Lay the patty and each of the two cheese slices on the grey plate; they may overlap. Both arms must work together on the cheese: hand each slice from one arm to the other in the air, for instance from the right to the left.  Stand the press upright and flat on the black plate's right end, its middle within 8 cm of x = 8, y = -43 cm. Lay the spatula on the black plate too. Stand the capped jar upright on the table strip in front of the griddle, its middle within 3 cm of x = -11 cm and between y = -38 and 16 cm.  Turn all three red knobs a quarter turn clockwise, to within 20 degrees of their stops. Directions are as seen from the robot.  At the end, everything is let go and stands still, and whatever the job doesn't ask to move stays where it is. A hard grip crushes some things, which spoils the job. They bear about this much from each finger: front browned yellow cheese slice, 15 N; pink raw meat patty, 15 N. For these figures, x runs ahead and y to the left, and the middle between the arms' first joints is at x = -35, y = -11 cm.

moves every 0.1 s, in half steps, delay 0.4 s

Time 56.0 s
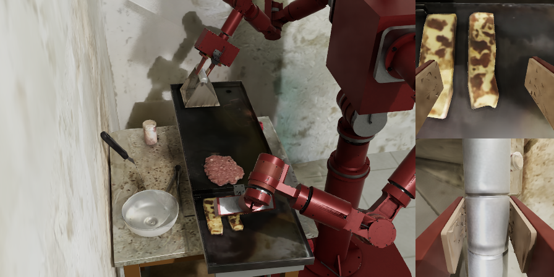C537 R491735651449578463421441485027e560725720 L515748501490577563599500515060e590714450

hold
R500512500
R500524500
R500528500
R500524502
R500518500
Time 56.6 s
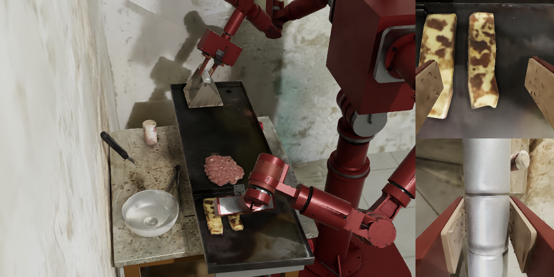C537 R492736651449578464421441485027e562725722 L515748501490577563599500515060e590714450

R500514500
R500508500500500500528
R500502500500500500528
R500500500502500500517
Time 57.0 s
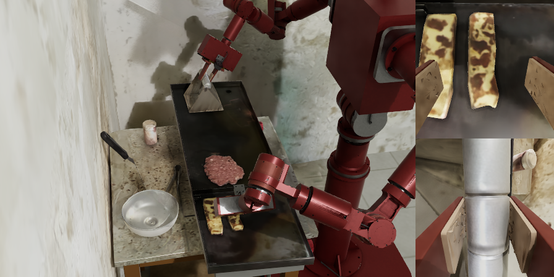C537 R492741651450578463420441485027e565726723 L515748501490577563599500515060e590714450

hold
hold
hold
R504490503
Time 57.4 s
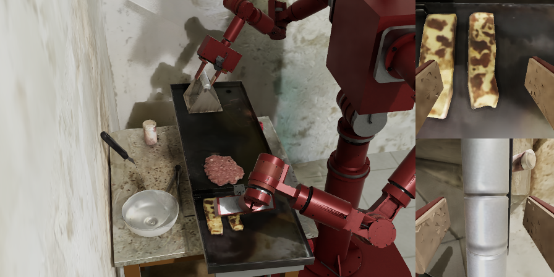C537 R492741651449578463421441485054e566726723 L515748501490577563599500515060e590714450

R506478503
R506472503
R503472505
R503472505
R506472503
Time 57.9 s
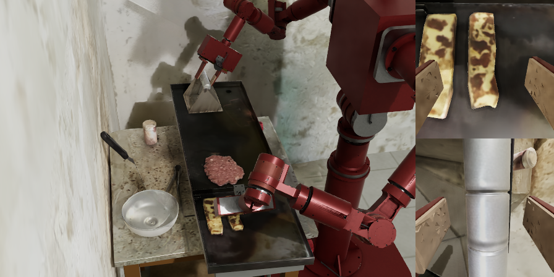C537 R492741652449578464421441484054e565726723 L515748501490577563599500515060e590714450

R506472503
R503474505
R502486502
hold
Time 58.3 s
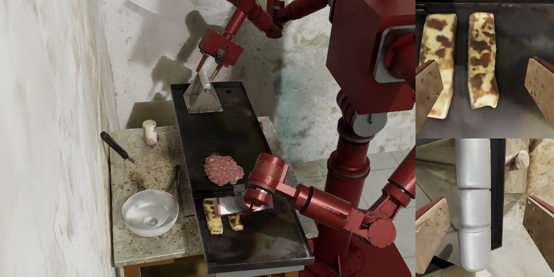C537 R493734652449578464421441484054e562724723 L515748501490577563599500515060e590714450

hold
hold
R498498502488512484500e490500486
R502488498467532452500e468498457
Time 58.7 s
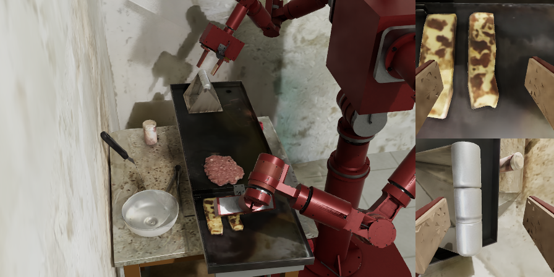C537 R494730653449578464421441484054e559723722 L515748501490577563599500515060e590714450

R509480491464532446500e463496450
R505486491482514473500e480496473
R501496496495502495500
hold
hold
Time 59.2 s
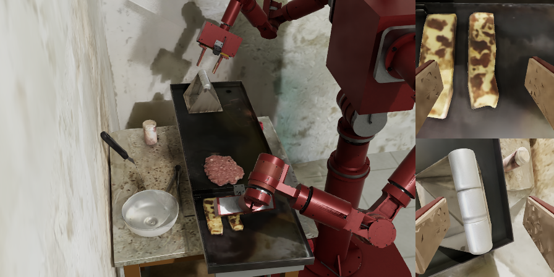C537 R494729653460582459409458504054e556722718 L515748501490577563599500515060e590714450

hold
hold
R490500498498504498500e495500495
R465500489493516495500e489500478
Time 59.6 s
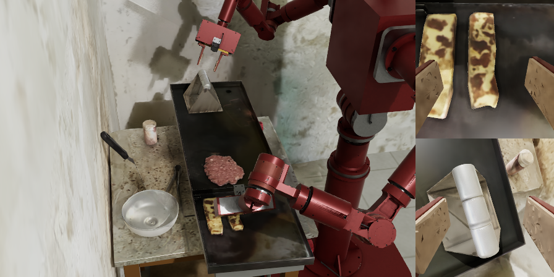C537 R495727652464582456407465510054e554722715 L515748501490577563599500515060e590714450

R435506478485532490500e482502459
R408510470480546485500e477502440
R393520461476556482500e473500423
R390534453477560478500e473496413
R395550448482560475500e472490403
R408564441488560476500e475484397
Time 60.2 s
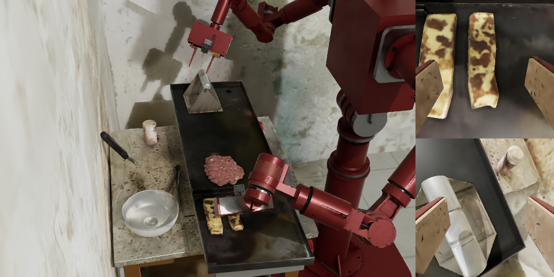C537 R485729650462581456408472529054e551722709 L515748501490577563599500515060e590714450

R427572434491556476500e481482396
R448574429497548479500e487476399
R466570428502540484500e492474408
R484562433506532489500e496476419
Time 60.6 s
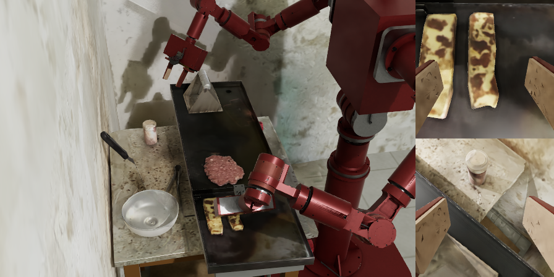C537 R462738640457582463429494570054e545721690 L515748501490577563599500515060e590714450

R494550445507524493500e500478431
R501536456507516495500e502482450
R502520472505508497500e501488470
R500506488e500496488
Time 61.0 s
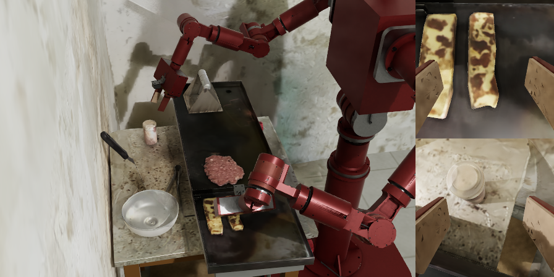C537 R452753626458588478457503590054e543716671 L515748501490577563599500515060e590714450

hold
hold
hold
hold
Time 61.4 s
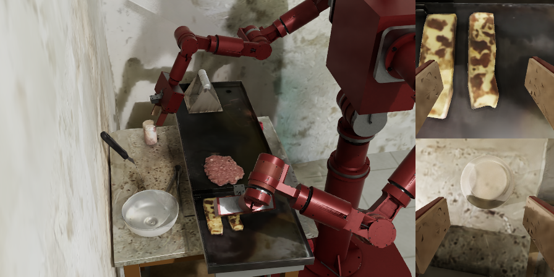C537 R452760619459590486467500594054e543713661 L515748501490577563599500515060e590714450

R494510499500500500516
R488522498500500500516
R486524496
R486522496
R484522496
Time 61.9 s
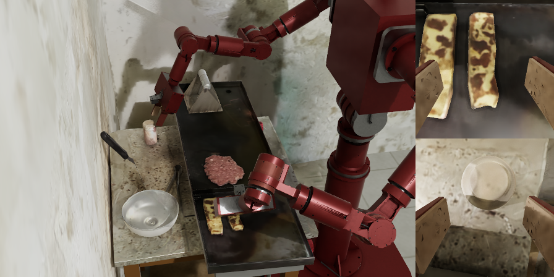C537 R451760619459590486467500594060e543712661 L515748501490577563599500515060e590714450

R490514497
R492514497500500500493
R490522497500500500493
R488524496500500500494
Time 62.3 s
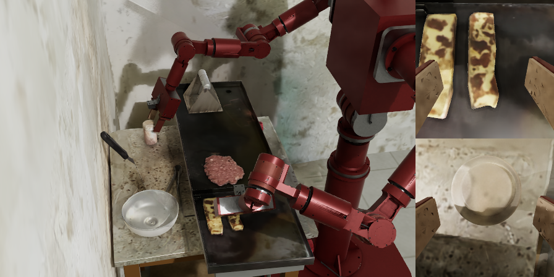C537 R448765618459590486468500595070e541711661 L515748501490577563599500515060e590714450

R486524496500500500495
R486524496
R492514497
R498504498500500500493
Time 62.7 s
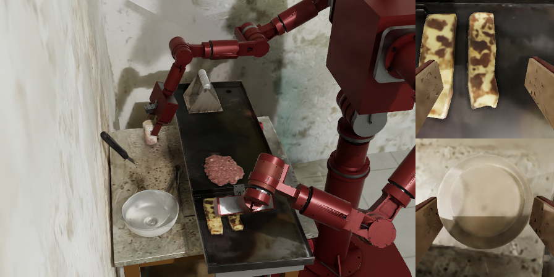C537 R446769618459590486468500595063e540709660 L515748501490577563599500515060e590714450

R500500500500500500493
R500500500500500502485
R500500500500500500485
R498500500500500500485
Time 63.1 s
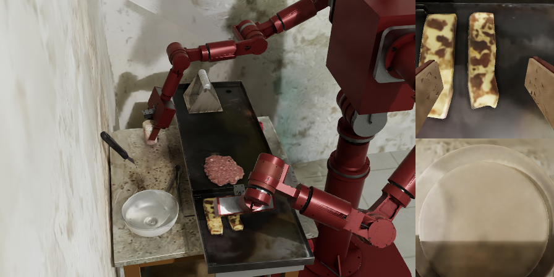C537 R445774617460590486468500595059e538707659 L515748501490577563599500515060e590714450

R500500500500500500493
R500500500500500500493
R500488500500500500493
R500476500
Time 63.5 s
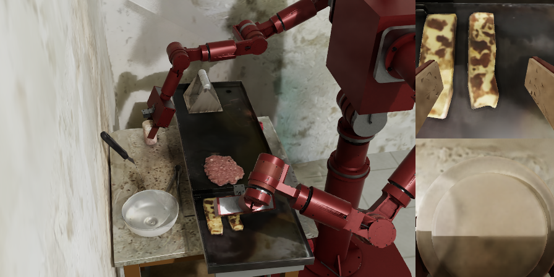C537 R444773617459590486468500595046e538707659 L515748501490577563599500515060e590714450

R498472500
R498472500
R498472500
R498472500
